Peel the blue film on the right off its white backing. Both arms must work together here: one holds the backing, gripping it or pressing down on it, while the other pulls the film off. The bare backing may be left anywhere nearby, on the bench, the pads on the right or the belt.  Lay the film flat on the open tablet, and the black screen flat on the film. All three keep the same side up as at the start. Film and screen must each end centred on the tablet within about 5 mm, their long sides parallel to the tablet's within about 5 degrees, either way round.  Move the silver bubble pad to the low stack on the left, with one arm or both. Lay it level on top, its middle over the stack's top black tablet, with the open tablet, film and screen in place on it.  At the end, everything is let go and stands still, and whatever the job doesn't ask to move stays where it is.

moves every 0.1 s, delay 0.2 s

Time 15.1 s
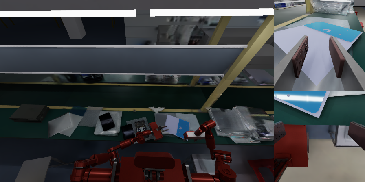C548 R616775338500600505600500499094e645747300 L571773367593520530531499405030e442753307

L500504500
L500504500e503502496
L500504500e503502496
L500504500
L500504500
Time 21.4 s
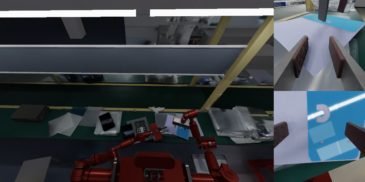C548 R602775369514598513592492461080e623740318 L572778368593519530531500405030e444753307

R500505500500500500476 L499502500
R500505500500500500481 L499502499
R500506500500500500492e494506496
R500507500e493507495
R499508499
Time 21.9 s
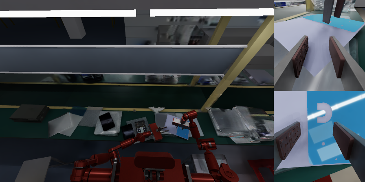C548 R603778369515598513592491461047e623742316 L572778368593519531531500405030e444753307

R500507500
R504504500
R507501500 L500502500
R508501500 L500502500
R509501500
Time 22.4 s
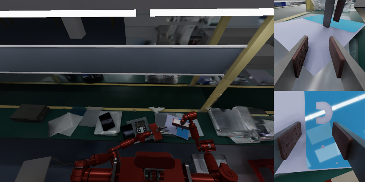C548 R603780369514598513592492462046e623744314 L572778368593519530531500405030e444753307

R509500500 L500502499
R509500499 L500502499
R507500499e498503497
R504500500e496503498 L499502500
R502501500
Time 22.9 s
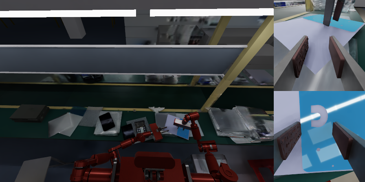C548 R606780369513598514592493462046e625744314 L572778367593519530531500405030e444753307

R502499499
R502496499
R502495500
R502495500
R501495500
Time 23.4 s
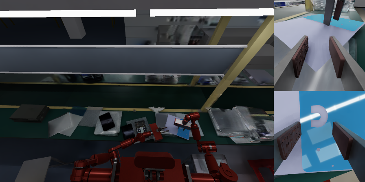C548 R606779369513598513592492462046e624744314 L572778367594519530531500405030e444753307

R501495500
R502496500
R501496500
R501496500
R501496500
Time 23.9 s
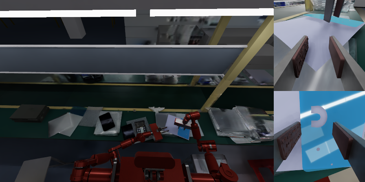C548 R607777369514598513592492462046e623743315 L572778367594519530531500405030e444753307

R498494500e492500502
R496492500e490499503
R497495499
hold
hold
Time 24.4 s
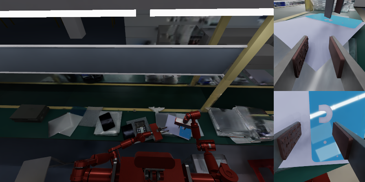C548 R607775368515598513592491461046e622743315 L572778367593519530531500405030e444753307

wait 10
R499503496
R500507491500499500500
R500509488
R500508488500498500500
R500507493
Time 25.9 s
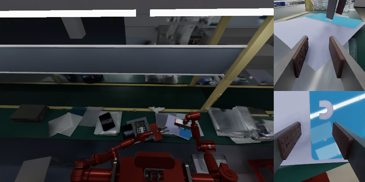C548 R606776366515598513592491462046e622744314 L572778367593519530531500405030e444753307

R500507498
R500508500
R500508500
R504504499
R507501498
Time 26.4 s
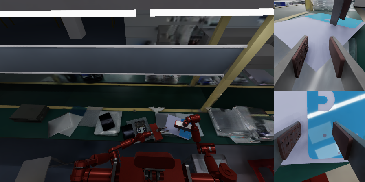C548 R606780364514598514593492464046e623747311 L572778367593519530531500405030e444753307

R508500497
R508500496
R509501496
R509501497
R509500497
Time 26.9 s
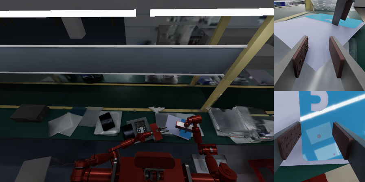C548 R610780363514598514593492464046e625748309 L572778367594519530531500405030e444753307

R508500497
R505501498
R502501499
hold
R498494501
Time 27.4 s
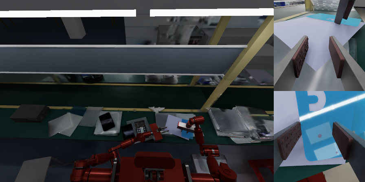C548 R613780361514598514593492464046e628748308 L572778367594519530531500405030e444753307

R497489501
R498487501500500500484
R499488500500500500484
R500488500500500500479
R500488501500500500484
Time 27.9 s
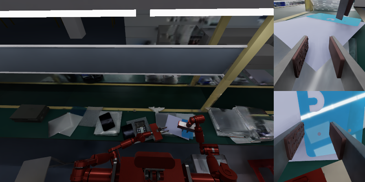C548 R613776361515598513593491463032e627746310 L572778367594519530531500405030e444753307

R500493501500500500493
R500498500
hold
hold
hold
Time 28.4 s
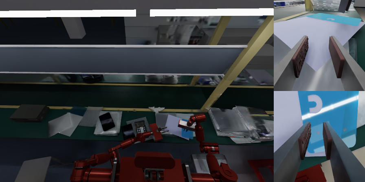C548 R613773361515598513592491463017e628745311 L572778367593519530531500405030e444753307

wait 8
R499501500501499502500e501502498
R495502498502497507500e505507491
R492503495504495514500e510512483
R492500494507493519500e515517474
R496494493511493521500e519519467
R501486492515494521500e521519462
R508479490517495519500e522516460
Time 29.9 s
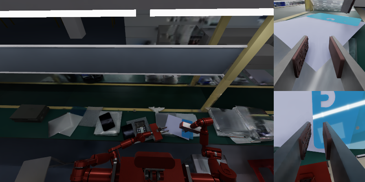C548 R609772359487596525594520474017e632750302 L572778367593519530531500405030e444753307

R514472489518496515500e522513460
R517469488518497511500e521509463
R518470488517498507500e518506467
R515476489513499504500e514503474
R509485493508500502500e509501485
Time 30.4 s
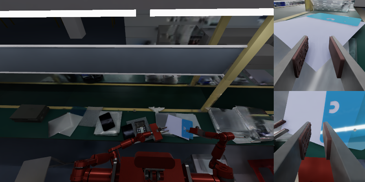C548 R615758354462577552588548493017e641757284 L572778367593519530531500405030e444753307

R504494497503500500500e503500494
hold
hold
hold
hold
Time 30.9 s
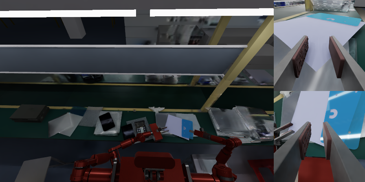C548 R617754352461573557587549496017e642759277 L572778367593519530531500405030e444753307

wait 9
R494501501501498503500e496503497
R479502501503495511500e485511489
R464502501505493522500e470519479
R459500501507495531500e457524467
R467499502509501537500e446524455
R487502502510510541500e439519445
R514513500508521541500e435510439
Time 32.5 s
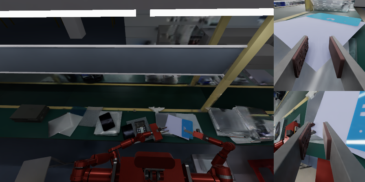C548 R602754354433541561559580511017e626765264 L572778367593519530531500405030e444753307

R540531493503530536500e436500439
R556549480498535529500e441491443
R558558469494535522500e449485452
R548554464492529515500e461485464
R529536473494517509500e477489479
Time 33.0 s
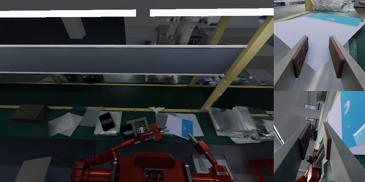C548 R622772347464501593509600502017e597767239 L572778367593519530531500405030e444753307

R511514489497506504500e492496493
R502502498
hold
hold
hold
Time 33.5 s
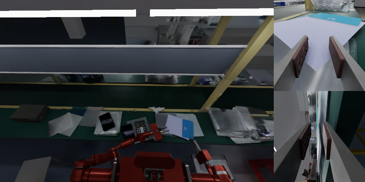C548 R629780339479504598501600496017e589763233 L572778367593519530531500405030e444753307

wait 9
R498500509e498501506
R495499525e498504515
R494498528501501500500e498504516
R497499515e498502508
R499500503
hold
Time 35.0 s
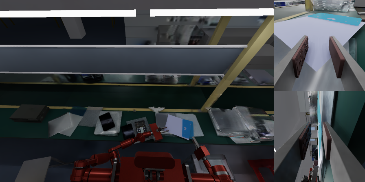C548 R628780348480503598500600497017e588764237 L572778367593519530531500405030e444753307

L499502500
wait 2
R500499500502500500483
R500498500503500500483
R500498500
R500498500
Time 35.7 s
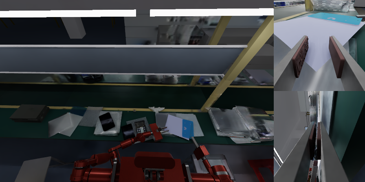C548 R628780348480502598501600498002e588764237 L572778367594519530531500405030e444753307

R500496500e507500491
R500495500e508499489
R501491500
R500487500
R500488500
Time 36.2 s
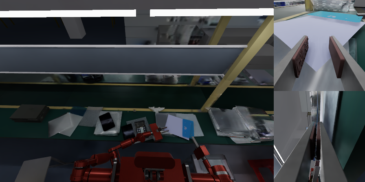C548 R628777348480501598500600499002e589764234 L572778367594519530531500405030e444753307

R500489500
R500487500e508499489
R500488500e509498488
R501494499
hold
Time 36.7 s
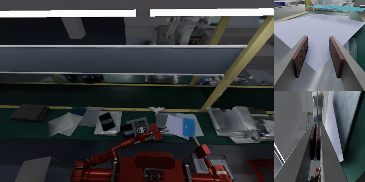C548 R628771348480501598500600499002e591764232 L572778367594519530531500405030e444753307

hold
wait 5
L500497500
L500494500
L500492499
L500491499
